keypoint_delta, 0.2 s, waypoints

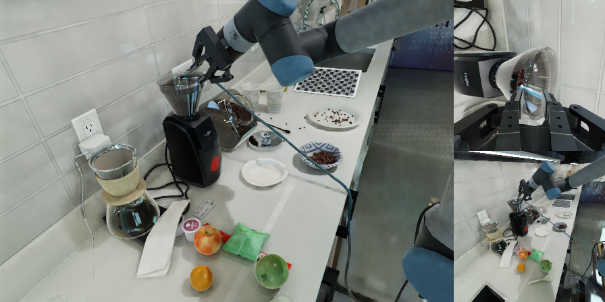R -91 252 761, -65 62 44, -51 -78 36, 25. Camera 619, -4 55 83, 100 7 0

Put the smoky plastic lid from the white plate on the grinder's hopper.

R534492477514520492488481511
